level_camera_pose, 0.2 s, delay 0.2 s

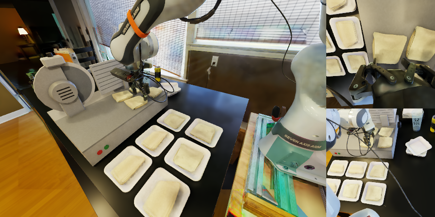R -142 341 572, 0 100 0, -73 0 68, 88. Camera 473, -2 59 80, 100 4 0
R464585393500600500427500568088

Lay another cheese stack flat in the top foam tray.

R465585393500600500427500568088
